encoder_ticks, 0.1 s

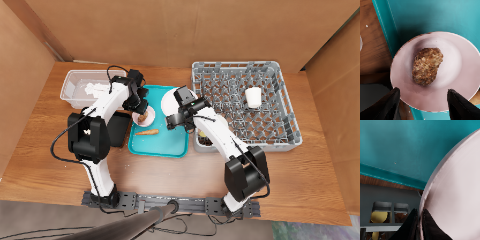R joints 31 104 84 -55 3 -81, 354 -52 138, 27 9 -96, 89 36 29, 4. L joints -9 119 96 -63 0 4, 409 185 91, 5 -2 -100, -25 -97 1, 51. Camera 35 -36 872, 40 2 -92, 6 -100 1
2396,3236,3002,1427,2086,1130,4,1944,3407,3140,1330,2051,2097,51

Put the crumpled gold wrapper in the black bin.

2374,3202,3021,1415,2074,1109,0,1930,3414,3130,1350,2048,2094,50
